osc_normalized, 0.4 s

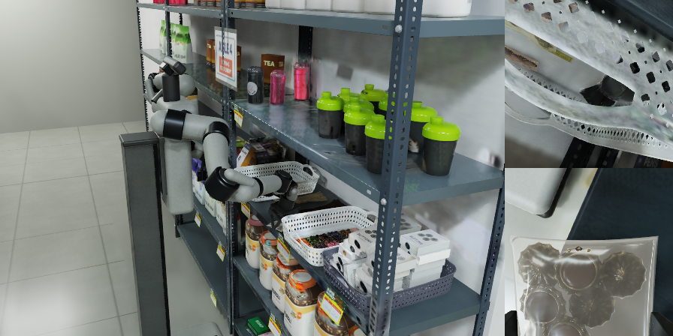R 321 -199 14, -13 29 -95, 91 41 0, 53. L 237 172 116, 78 -3 -63, -30 86 -41, 89. Camera -354 -1634 815, 35 87 -34, 93 -37 0

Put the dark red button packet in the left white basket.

[-0.008, -0.011, 0.093, 0.001, 0.004, -0.002, 0.26, 0.000, 0.000, 0.000, 0.000, 0.000, 0.000, -0.98]
